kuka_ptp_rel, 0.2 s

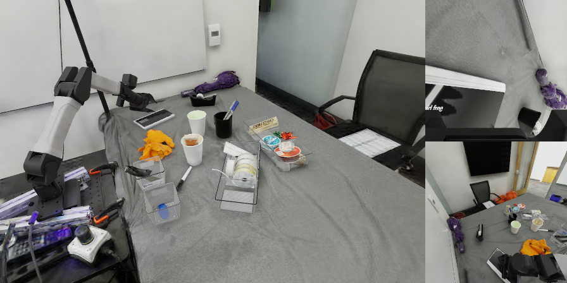R joints 49 144 110 -9 3 -87, 464 453 76, 52 52 -68, 49 47 73, 46. Camera 260 -734 623, 34 75 -56, 90 -44 -6

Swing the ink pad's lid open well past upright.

PTP_REL {A1 0.07, A2 0.49, A3 0.03, A4 0.84, A5 0.29, A6 0.24}
GRIP(46.0)
